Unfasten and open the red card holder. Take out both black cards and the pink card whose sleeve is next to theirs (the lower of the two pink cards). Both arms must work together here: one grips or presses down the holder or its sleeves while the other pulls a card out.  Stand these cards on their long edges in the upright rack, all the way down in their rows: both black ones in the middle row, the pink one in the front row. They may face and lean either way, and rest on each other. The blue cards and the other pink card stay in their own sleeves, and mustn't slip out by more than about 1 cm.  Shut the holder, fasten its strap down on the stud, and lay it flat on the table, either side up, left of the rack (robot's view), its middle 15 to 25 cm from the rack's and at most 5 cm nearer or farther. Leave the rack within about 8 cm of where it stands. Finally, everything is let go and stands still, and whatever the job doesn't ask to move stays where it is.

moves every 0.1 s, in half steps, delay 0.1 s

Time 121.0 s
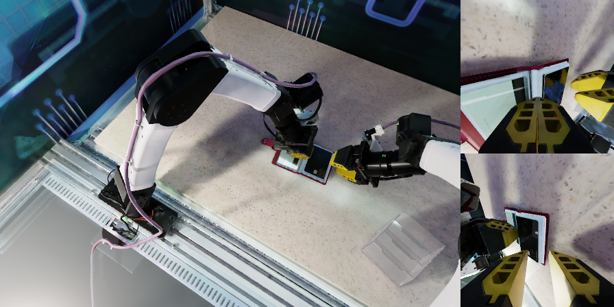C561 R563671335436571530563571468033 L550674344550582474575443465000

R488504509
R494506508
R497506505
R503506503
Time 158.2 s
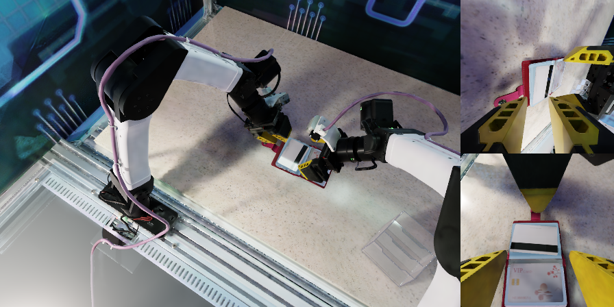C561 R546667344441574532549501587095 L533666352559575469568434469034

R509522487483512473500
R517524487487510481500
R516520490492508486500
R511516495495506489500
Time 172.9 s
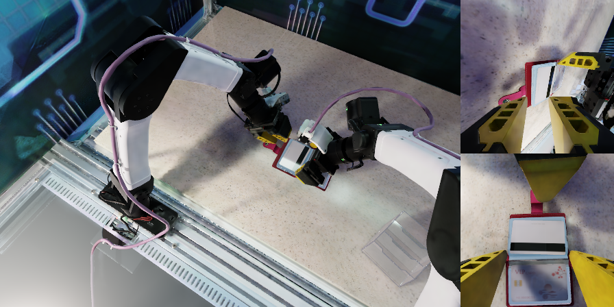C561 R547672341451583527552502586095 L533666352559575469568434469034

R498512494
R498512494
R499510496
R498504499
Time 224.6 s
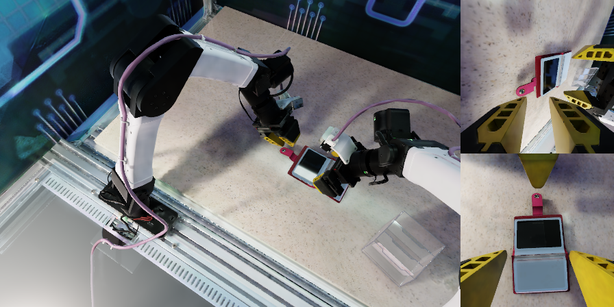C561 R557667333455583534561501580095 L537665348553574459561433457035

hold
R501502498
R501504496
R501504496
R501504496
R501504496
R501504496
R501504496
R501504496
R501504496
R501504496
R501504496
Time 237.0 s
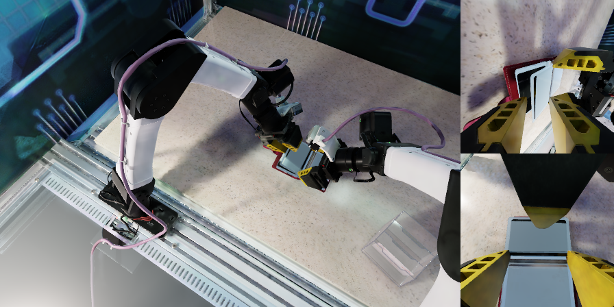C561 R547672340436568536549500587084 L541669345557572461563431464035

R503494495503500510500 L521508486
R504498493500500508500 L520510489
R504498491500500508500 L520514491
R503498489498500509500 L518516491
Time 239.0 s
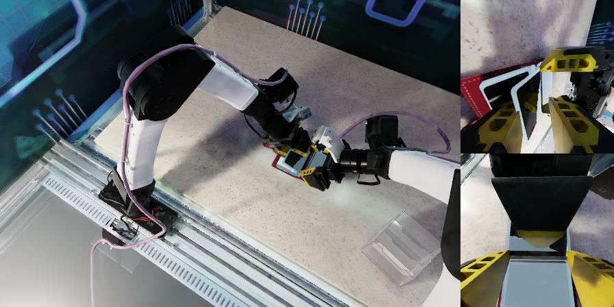C561 R548672340433565537550501587084 L546669343566564460553423464034

L455592493503494526500
L455590495503494526500
L453592496503494526500
L453592496503494526500
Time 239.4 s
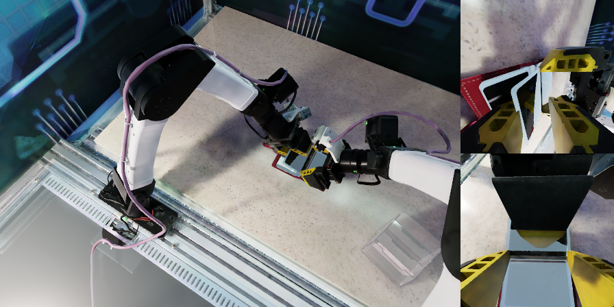C561 R548672340433565537549501587084 L546669343566564460553423464034

L453592496503494526500
R501498498499500496500 L451592496503494528500
R505496497498500492500 L450592497503494528500
R511496493495500489500 L448592497503494528500
R516496492495500487500 L448592497503496528500
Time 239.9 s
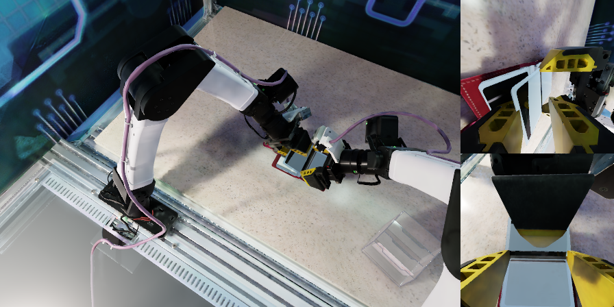C561 R549672340434566537549501587084 L546669343566563460552423464034

R518494489492500486500 L445592496503496528500
R518492489492500486500 L445592496503496528500
R518492489495500487500 L445592496503496528500
R520492489495500489500 L445592496503496528500
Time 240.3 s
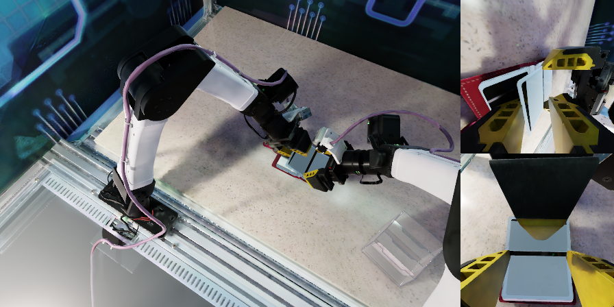C561 R551672339437569535549501587084 L546669343566563460552423464034

R524492488496500493500 L445592496503496528500
R525492485497500495500 L445592496503496528500
R527492483499500496500 L445592496503496528500
R530492480500500500500 L445592496503496528500
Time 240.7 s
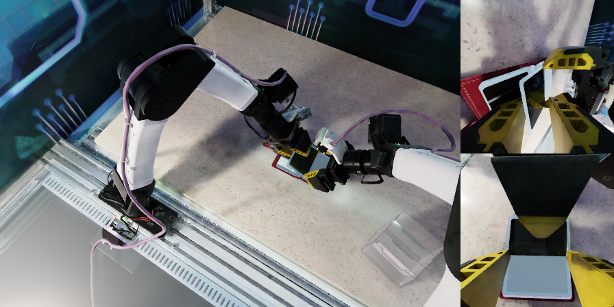C561 R551672338437570534549501587084 L546669342567563460552422464034

R533492477501500502500 L445592496503496528500
R537492476501500504500 L444594498504494530500
R540492477503500503500 L442594501504494532500
R541492477503502503500 L442594501505492534500
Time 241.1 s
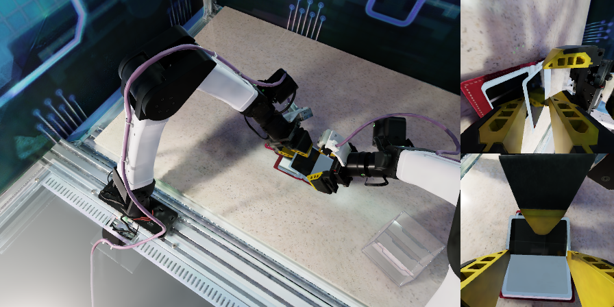C561 R553672336433566535547501588085 L547668342568561458549421464033

R542494479503504503500 L440596501505492534500
R544494480502504501500 L441596503505492536500
R543494483502504501500 L438596502505492536500
R540490487503506503500 L440594501505492534500
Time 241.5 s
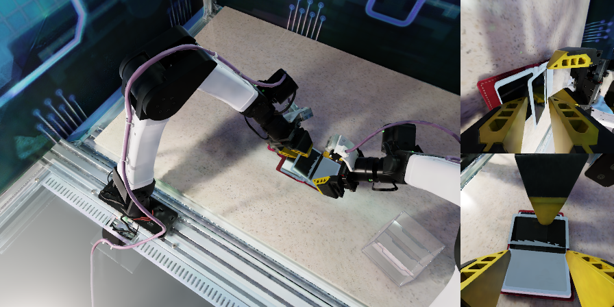C561 R558672333432564536547501588083 L547669342568561458549421463033

R525486492504504507508 L440592501505492534500
R521484494502504508500 L440592501505492534500
R500500500500500500500 L500500500500500500500
R500500500500500500508
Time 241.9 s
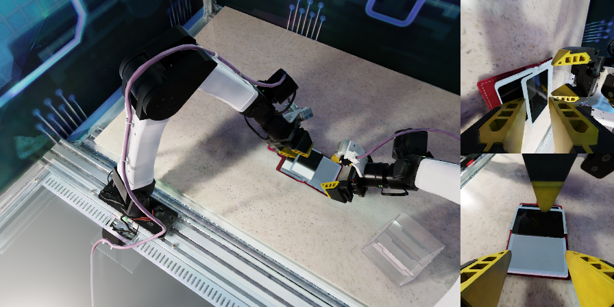C561 R560672332430562536546500589082 L547669342568561458549421463033

L498502501
L496504501
R503498503496504501508 L496504501
R503498503496504501500 L496504501
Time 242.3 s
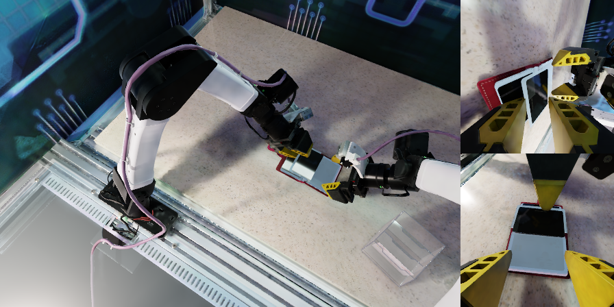C561 R560673331430562536545498589080 L547669342568561458549421463033

R501498504496504501500 L496506501
R501498504 L496506501
R503498503 L496506501
R501496504498504501517 L496504501
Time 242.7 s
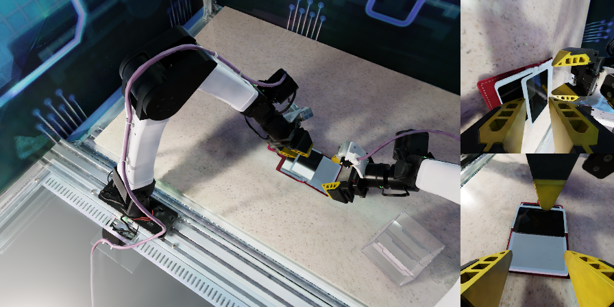C561 R560673331430562536545499589079 L547669342568561458549421463033

R501492504500502500517 L496504501
R496492507494508491509 L496504501
R490490509488512485500 L496504501
R485490512484514477500 L496504501
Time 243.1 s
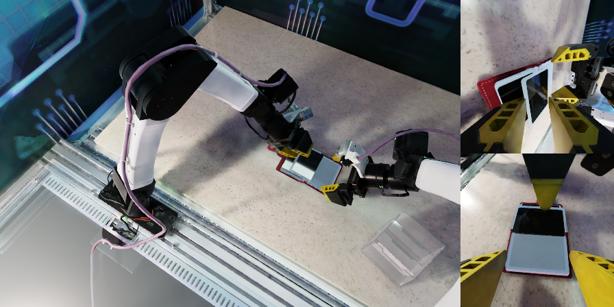C561 R559673331432564535548503588095 L547669342568561458549421463033

R486488516483516473500 L496504501
R488492516489512480500 L496504501
R491496513492508486500 L496502501
R495498512496506491500 L498502501
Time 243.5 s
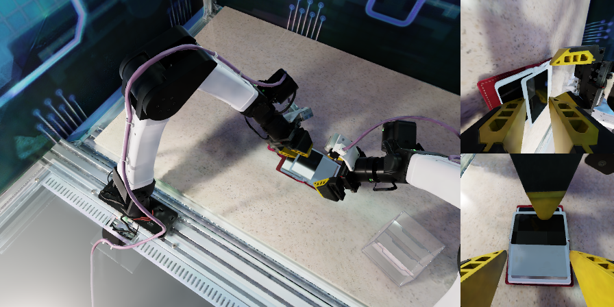C561 R556672333439571534552504585095 L547669342568561458549421463033

R491498513498504492500
R489498515500502494500
R488500516500500494500
R486500516
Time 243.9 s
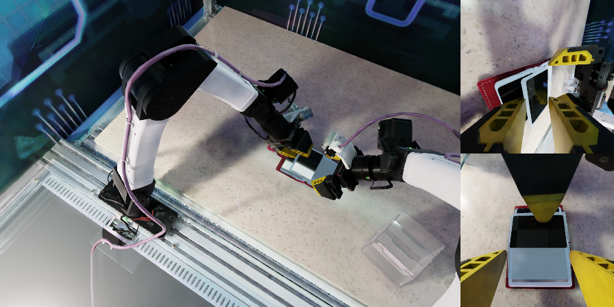C561 R555672334441573534554505584095 L547669342568561458549421463033

R484502517
R489504515
R493506512
R495506512
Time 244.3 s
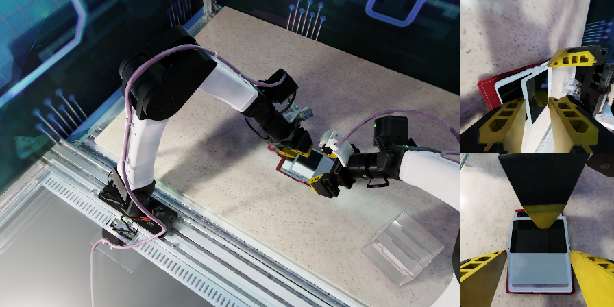C561 R554671334441573534554505584095 L547669342568561458549421463033

R497506511
R496506509
R496506509
R498506509
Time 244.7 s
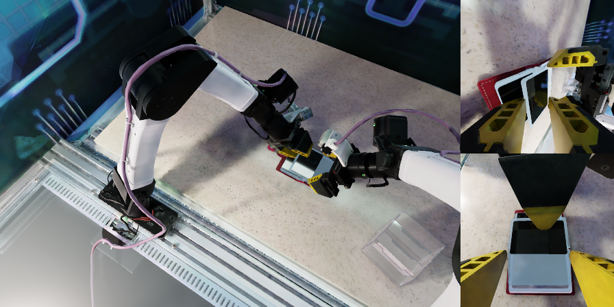C561 R553671335441573534554505584095 L547669342568561458549421463033

R502508506
R505510503
R506510500
R504506501
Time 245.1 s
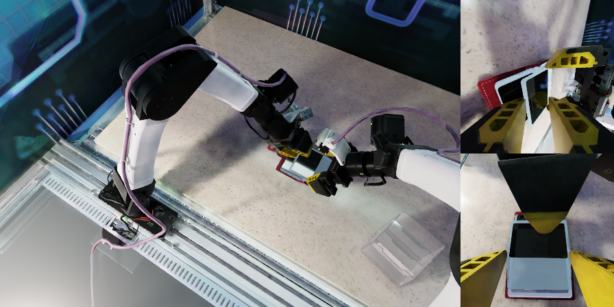C561 R553672335441574533553505584095 L547669342568561458549421463033

R504504501
R502502501
hold
hold
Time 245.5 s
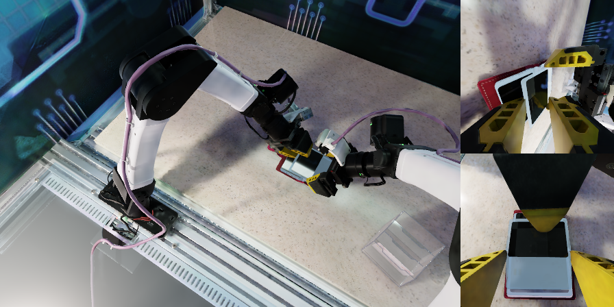C561 R553672335442574533554504584095 L547669342568561458549421463033

hold
R502500501502502501495
R502500501502502501495
R502500501502500499490
R499502498500500500490
R499502498500500500490
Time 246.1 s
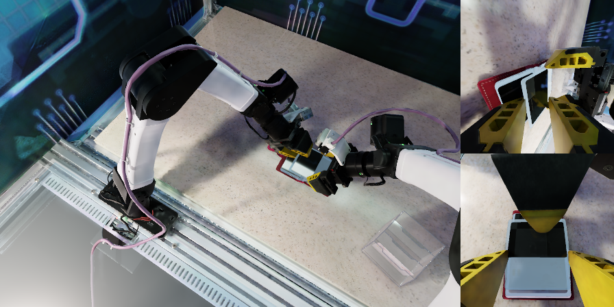C561 R553672336442574534554504584089 L547669342568561458549421463033

R501502498500500500495
R501502498500500500495
R499502498500500500495
R499502496500500500505
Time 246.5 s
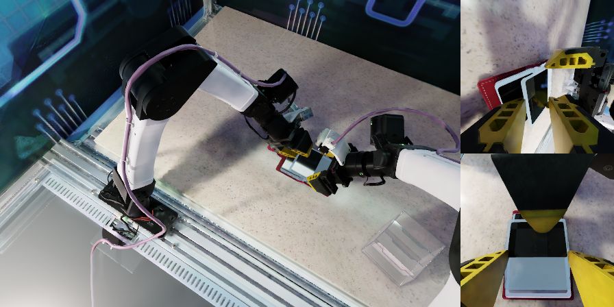C561 R553672336442574534554504584088 L547669342567561458549421463033

hold
hold
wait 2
R501502498500500500514
R501502498500500500508
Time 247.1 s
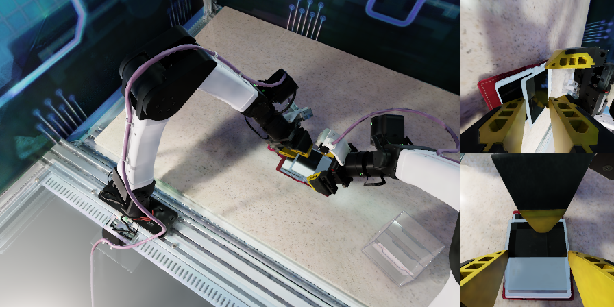C561 R553672336442574534554504584092 L547669342567561458549421463033

R499502498500500500506
hold
R501496502
hold
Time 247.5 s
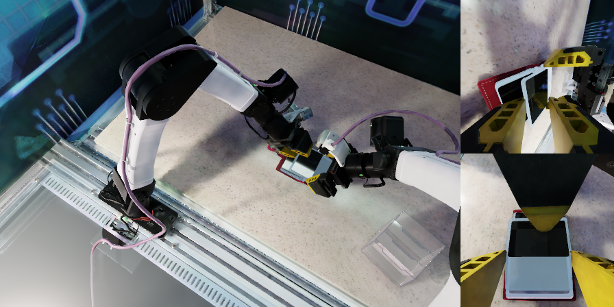C561 R553672335442574534554503584095 L547669342567561458549421463033

R504494501
R507492502
R505494503
R503494503
R503492503
R502492501
R503494503
R503494503
R503492503
R503494503
R502494501
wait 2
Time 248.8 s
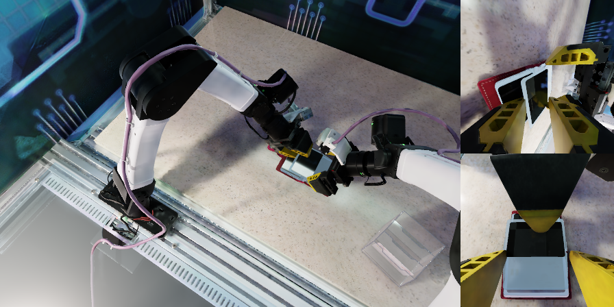C561 R554672336442574534554503584095 L547669342567561458549421463033

hold
hold
hold
R501498502502500499495
R501498502502500499495
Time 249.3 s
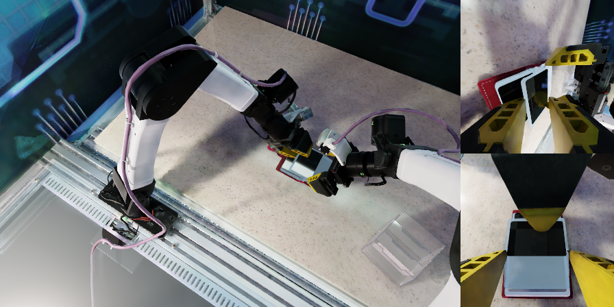C561 R554672336442574534553503584093 L547669342567561458549421463033

R501498502502500499490
R500498500502500499490
R501498502502500499490
R501498502502500499495
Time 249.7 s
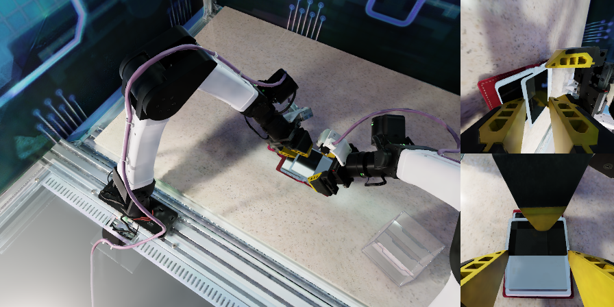C561 R554672335442574534553504584089 L547669342567561458549421463033

R500498500502500499495
R500498500502500499495
R500498500502500499505
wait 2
R500498500502500499514
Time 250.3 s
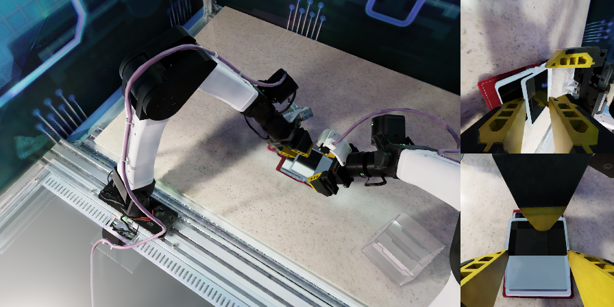C561 R554672335442574534553504584089 L547669342567561458549421463033

R500498500502500499507
R498498501502500499506
hold
hold
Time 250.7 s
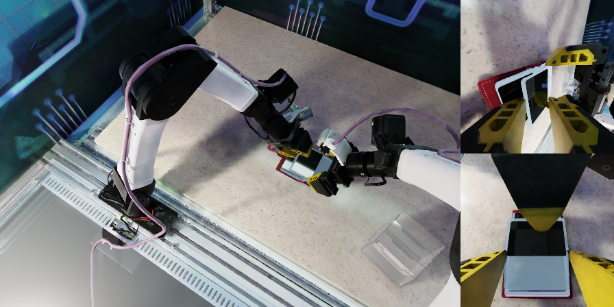C561 R554672336442574534553503584095 L547669342567561458549421463033

hold
R498494501
R497490503501498498500
R495492503
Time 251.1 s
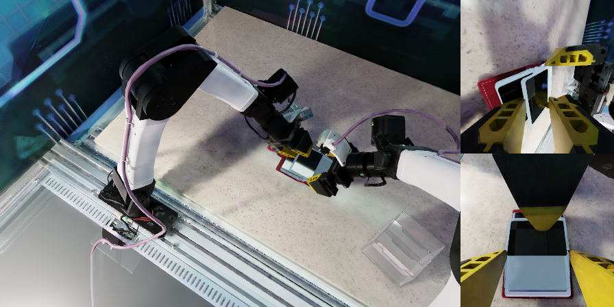C561 R554672336442574534553503584095 L547669342567561458549421463033

R495494503
R497496505
R497496505
R497496505
R497496505
R497496505
R497496505
R497496503
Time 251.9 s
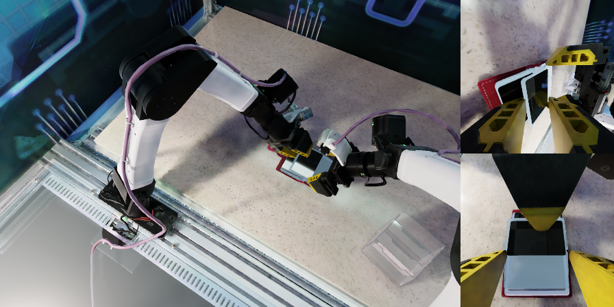C561 R554672336442574535554502584095 L547669342567561458549421463033

R497496503
hold
hold
hold
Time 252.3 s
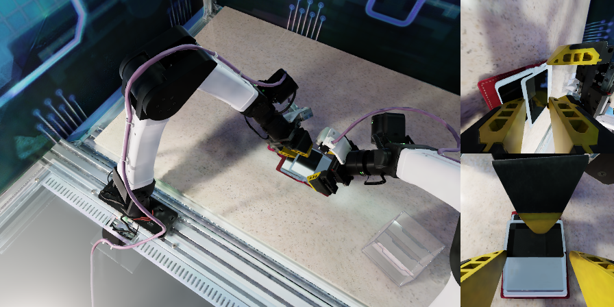C561 R553671337443574535553501585095 L547669342567561458549421463033

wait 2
R497502497
R494504493
R494504493
R496504491
R498504492
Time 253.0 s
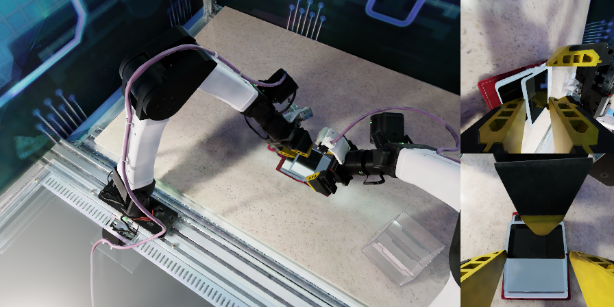C561 R553671336442574534553501585095 L547669342567561458549421463033

R500504492
R500504492
R500504492
R500504492
R498506494
R499504498
